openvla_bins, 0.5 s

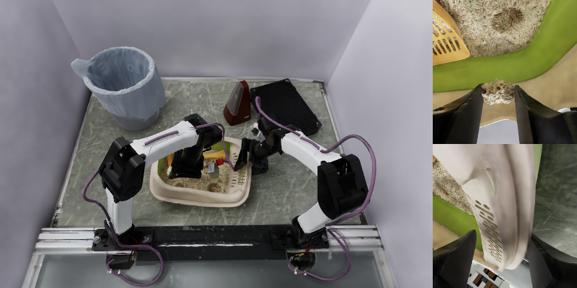R 100 96 949, -55 40 73, 83 35 43, 60. L -150 98 908, -29 60 74, -3 77 -63, 40. Camera 946, 2 -52 -86

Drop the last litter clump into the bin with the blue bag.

128 128 128 128 128 128 60 126 97 104 141 149 61 0
